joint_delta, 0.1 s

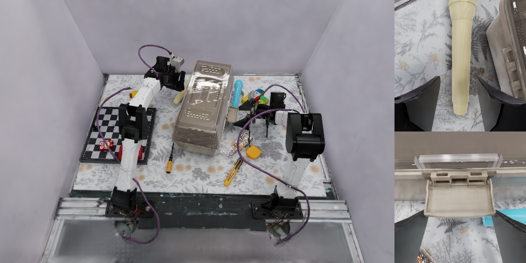R joints -3 113 62 7 -74 -42, 415 -165 86, 24 95 -20, 97 -25 -2, 89. L joints -13 146 134 -33 16 7, 613 127 80, 62 -41 -67, -47 -87 10, 53. Camera -190 -3 947, 52 3 -86, 1 -100 -2

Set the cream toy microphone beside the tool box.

R500500500500500500489 L495524464544496498501
